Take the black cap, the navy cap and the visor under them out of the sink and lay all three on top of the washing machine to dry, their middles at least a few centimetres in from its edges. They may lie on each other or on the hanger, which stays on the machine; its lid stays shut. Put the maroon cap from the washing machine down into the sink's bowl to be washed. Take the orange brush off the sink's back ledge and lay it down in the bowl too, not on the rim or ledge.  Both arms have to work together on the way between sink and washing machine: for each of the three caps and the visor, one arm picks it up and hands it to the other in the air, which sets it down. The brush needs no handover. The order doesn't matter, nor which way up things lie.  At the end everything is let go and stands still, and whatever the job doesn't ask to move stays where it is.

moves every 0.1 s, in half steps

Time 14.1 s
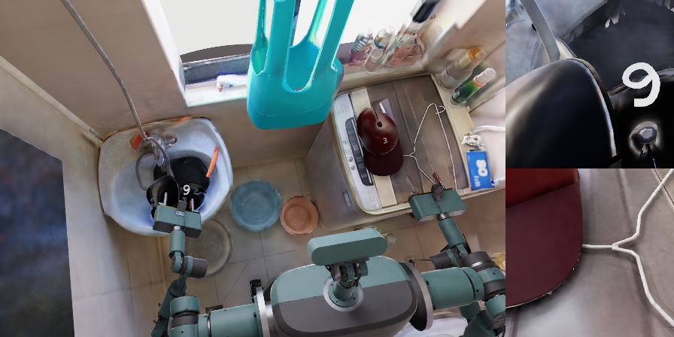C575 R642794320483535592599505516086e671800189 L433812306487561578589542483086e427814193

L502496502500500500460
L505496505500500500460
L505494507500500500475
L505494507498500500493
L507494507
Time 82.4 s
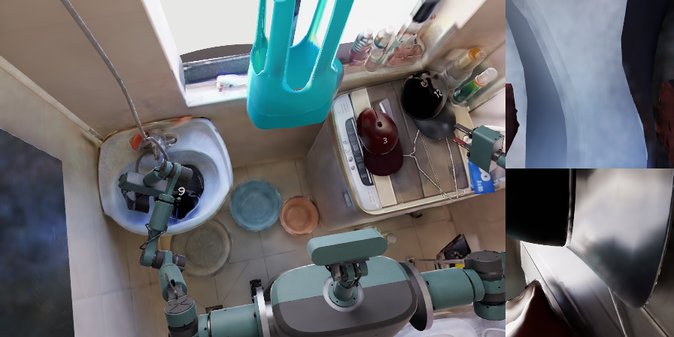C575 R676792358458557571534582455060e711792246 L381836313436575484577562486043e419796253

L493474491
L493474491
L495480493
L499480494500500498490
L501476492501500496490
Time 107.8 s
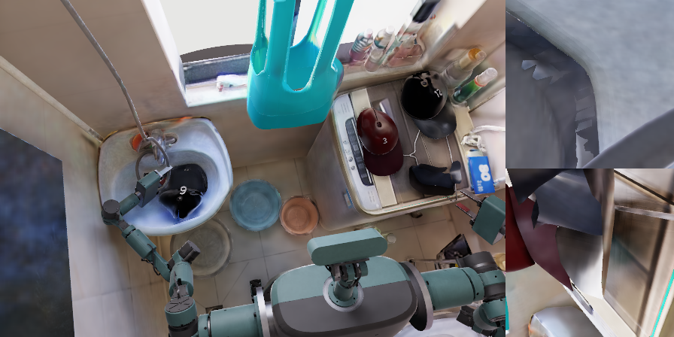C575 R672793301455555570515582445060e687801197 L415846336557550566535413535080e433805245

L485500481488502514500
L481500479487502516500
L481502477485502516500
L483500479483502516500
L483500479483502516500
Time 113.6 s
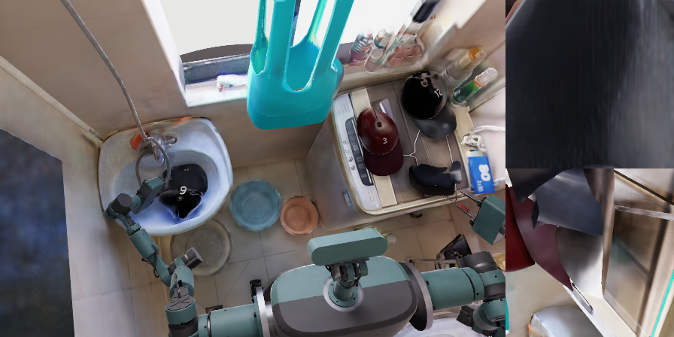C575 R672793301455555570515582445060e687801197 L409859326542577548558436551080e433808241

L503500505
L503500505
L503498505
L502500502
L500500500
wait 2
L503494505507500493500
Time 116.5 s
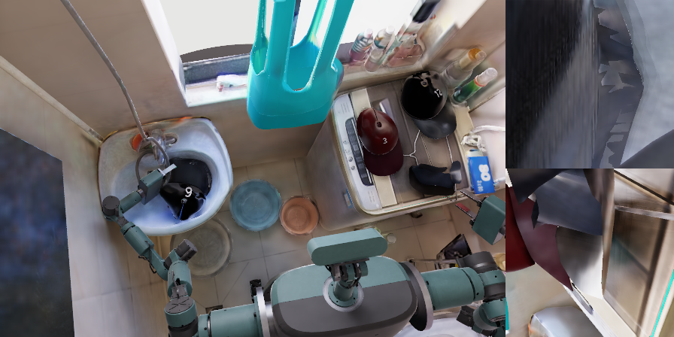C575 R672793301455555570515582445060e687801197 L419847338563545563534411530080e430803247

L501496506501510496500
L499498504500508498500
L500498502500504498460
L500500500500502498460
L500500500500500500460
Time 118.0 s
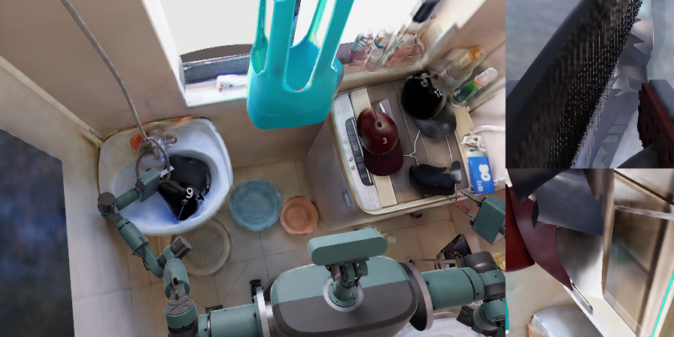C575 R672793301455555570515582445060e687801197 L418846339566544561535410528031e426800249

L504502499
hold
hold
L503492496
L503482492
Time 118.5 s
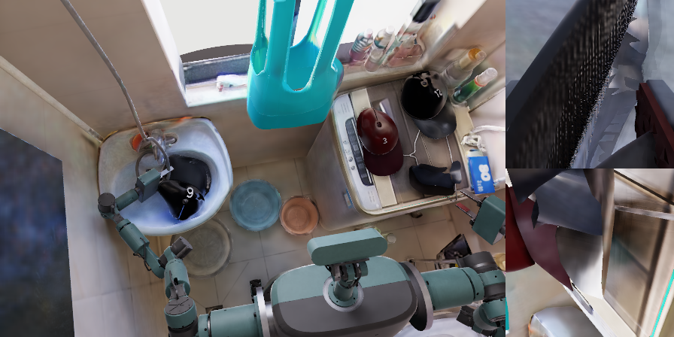C575 R672793301455555570515582445060e687801197 L418844338566544561534410528028e427801248

L504480490500500498471
L502480490500498498474
L501488494500500500476
L500498498500502500477
L500502498500500500478
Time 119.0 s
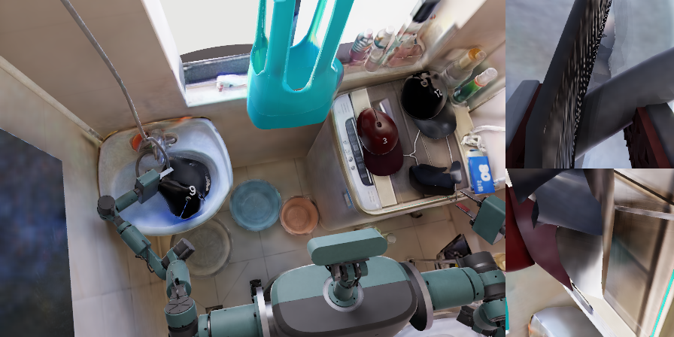C575 R672793301455555570515582445060e687801197 L419841337566543562533410528022e429802247

L500502498500500500479
L502502500500502500479
hold
hold
hold
hold
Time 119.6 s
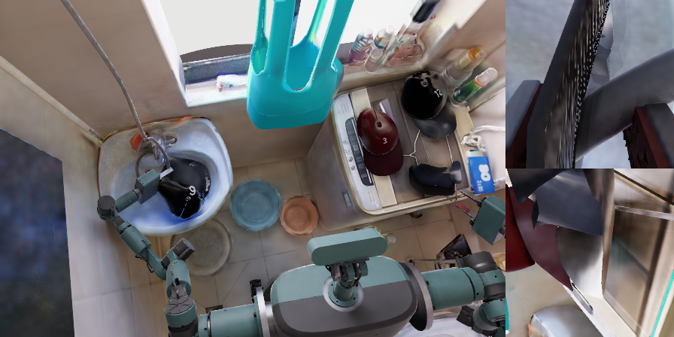C575 R672793301455555570515582445060e687801197 L419841337566543562533410528021e429803247

L498492489496494497490
L497486479493490495490
L498488477491490494480
L497486479491490494481
L497484479491488494481
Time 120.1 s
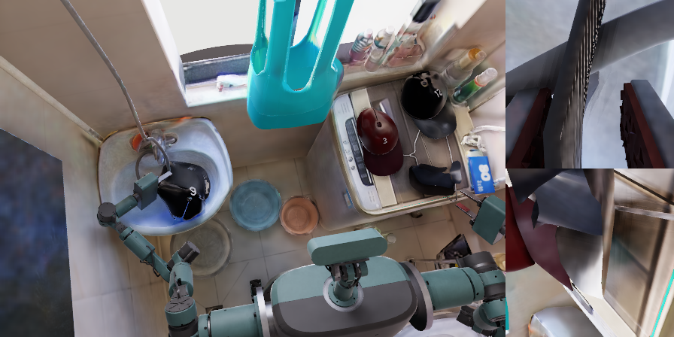C575 R672793301455555570515582445060e687801197 L418838332563545563527411536020e433806245

L497486479491488494490
L497486479491490494490
L497484479491490494490
L497486479493488495490
L497486479492490497490
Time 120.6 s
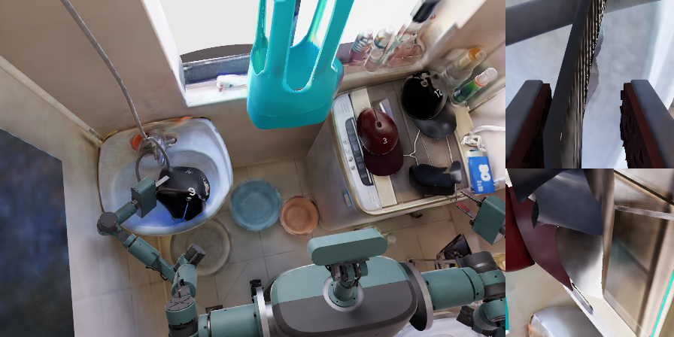C575 R672793301455555570515582445060e687801197 L417834326558548566518414547020e439809242

L497484479492490497490
L497482479493490495490
L500490488496494497490
L501486494
L502478490498498498490
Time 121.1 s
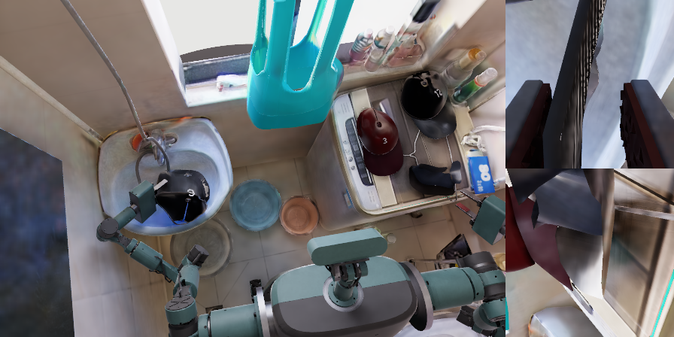C575 R672793301455555570515582445060e687801197 L417829322555549567513415551020e442810241

L500476488
L500476488500496500490
L502474490
L504476490
L502476490500498500490
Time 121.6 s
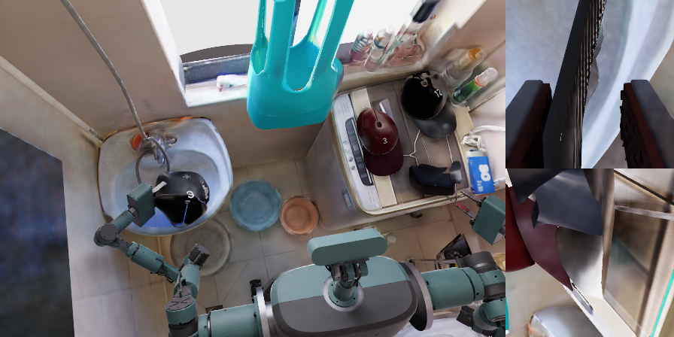C575 R672793301455555570515582445060e687801197 L418823318554549568512415552020e443810241

L502474490500496500490
L501484494
L501484494
L502476490500498498490
L502474490
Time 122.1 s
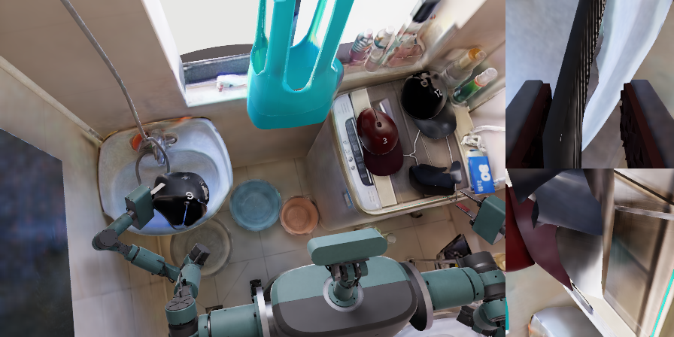C575 R672793301455555570515582445060e687801197 L418818316553549569510415552020e444810242

L502476490500498500490
L501484494
L500494500
hold
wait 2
L506500503e502500500
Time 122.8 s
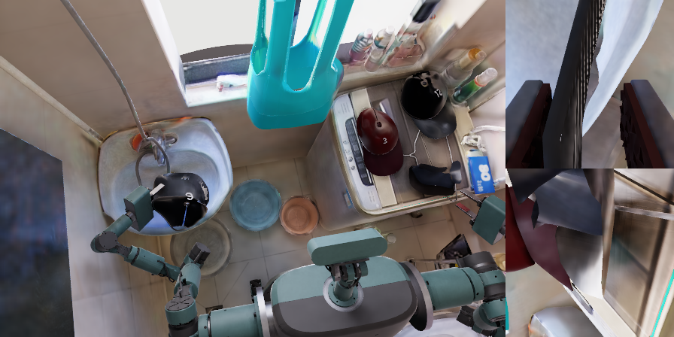C575 R672793301455555570515582445060e687801197 L418815315552549570510415552020e444809243

L522502512498502502490e508502501
L543504523496508501490e514502500
L565504535495512503490e520504501
L586502542497514504490e530506501
L608498546499516504490e538506500
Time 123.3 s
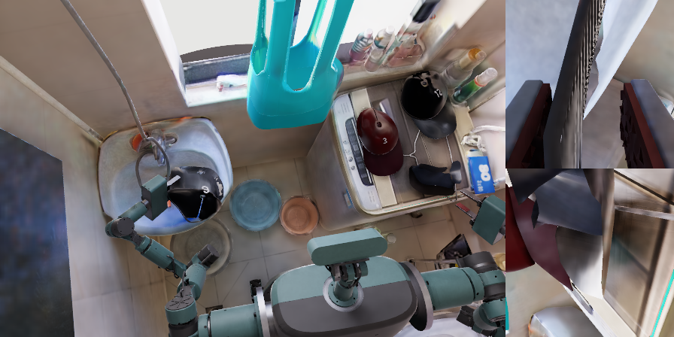C575 R672793301455555570515582445060e687801197 L435815323557553563517417553020e450810243

L628490549503518505490e542506501
L645478546506520503490e546504501
L658466540508520499490e548502502
L667452533512522498490e552500502
L670438524517522497490e554498505
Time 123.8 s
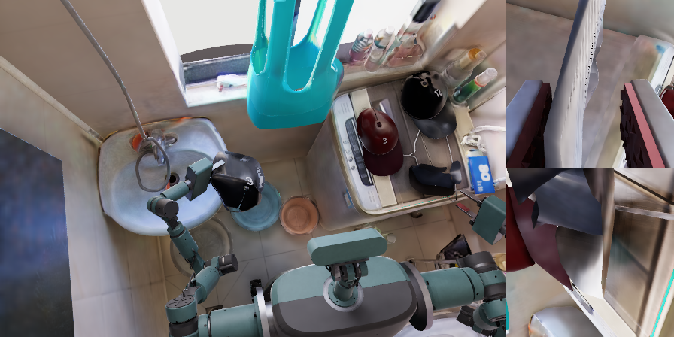C575 R672793301455555570515582445060e687801197 L472807334566550556527414544020e461811244

L666426513517518493490e556496503
L662416498518518491490e554494503
L650410488520518489490e550494502
L631410481518516487490e546492501
L609414477516512486490e540492500
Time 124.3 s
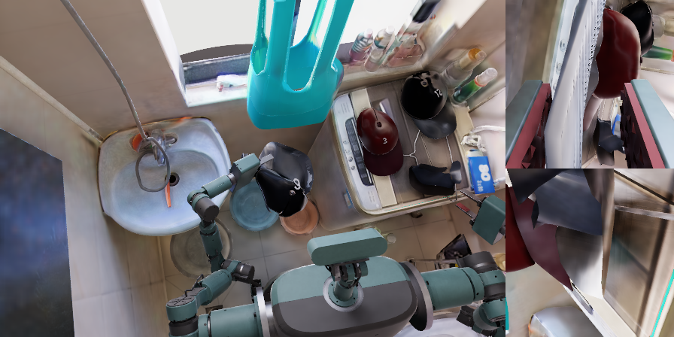C575 R672793301455555570515582445060e687801197 L514785333579533551525406523020e475809245

L587426476514510488490e535494500
L562446480511508492490e524494500
L532468487507504495490e514496500
L511488496e506498499
hold
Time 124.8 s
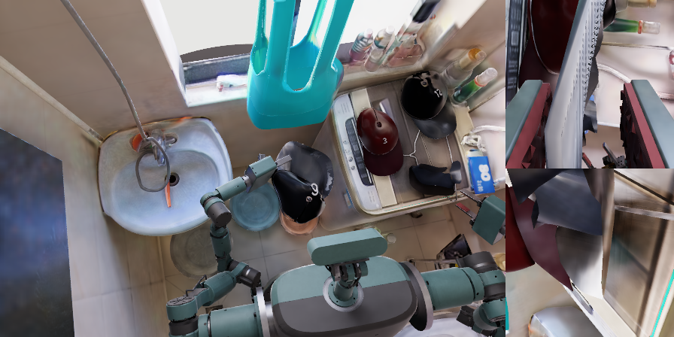C575 R672793301455555570515582445060e687800196 L528772329584524549519403514020e481808245

hold
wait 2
R467508491498494502500e492494485
R396522469495482507500e472478449
R348518449495478515500e456464422
R378504454497484516500e458466434
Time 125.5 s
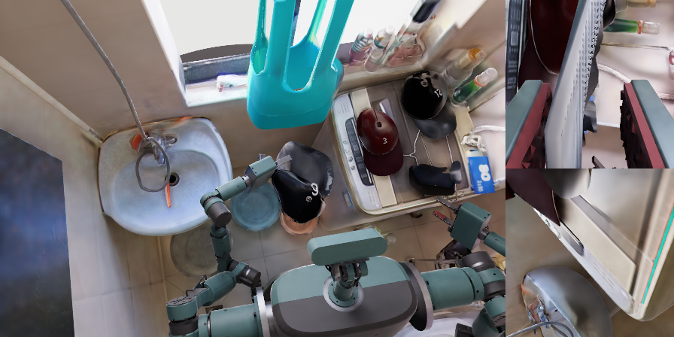C575 R652796295445554564516582445060e682796188 L528772329584523549519403514020e481808245

R449498478499494508500e480484472
R493500495
R500500500
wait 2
R493500505502498502500e499504506
R474498520507494505500e501516520
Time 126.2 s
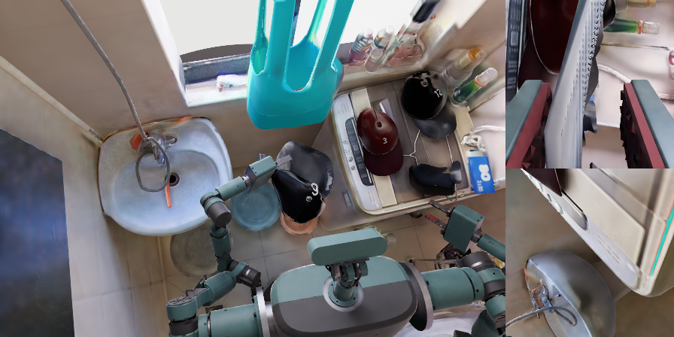C575 R645795292441551562515583446060e680795185 L528772329584523549519403514020e481808245

R449492538515488510500e500530538
R426486555520482513500e501542559
R405480562524478516500e500550577
R386474565526476516500e496550588
R370468562528474515500e494548600
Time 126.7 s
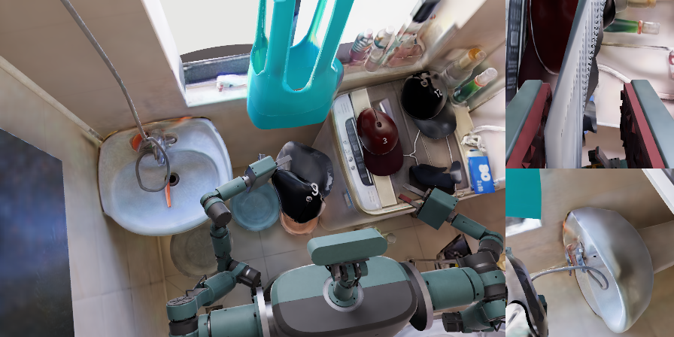C575 R619790308423528557511594468060e679807205 L528772329584523549519403514020e481808245

R362462553530472513500e493542606
R360462540531470511500e490536610
R364466529529472507500e488526610
R372470518528474503500e489518604
R385476508524478500500e489510593
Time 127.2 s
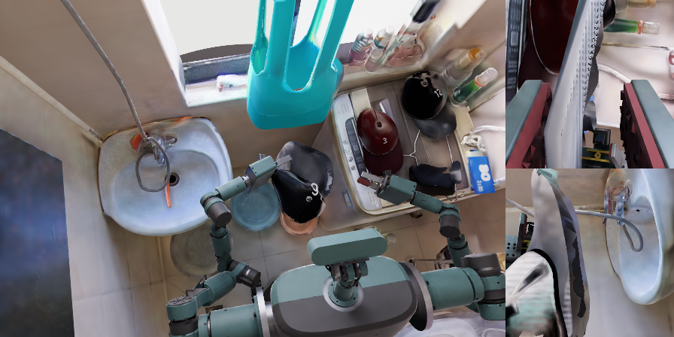C575 R583781316409509539509600497060e676815232 L528772329584523549519403514020e481808245

R407484501520482499500e490504575
R434490497516486499500e493500556
R462496498508492499500e495500534
R486498500e498500512
hold
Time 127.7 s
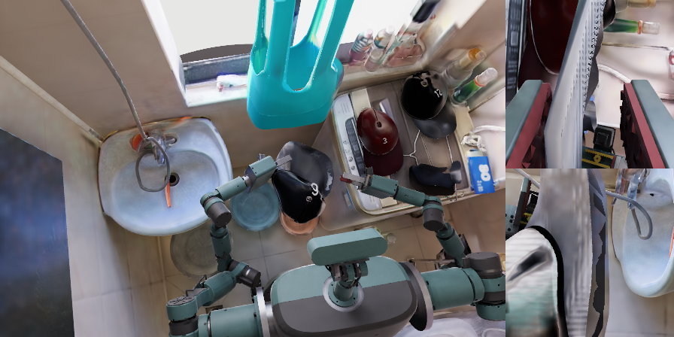C575 R571780316406506532509599507060e675815243 L528772329584523549519403514020e481808245

hold
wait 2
R469504513e469508515
R410504532e412518544
R394498527e403514547
R445496511e451504525
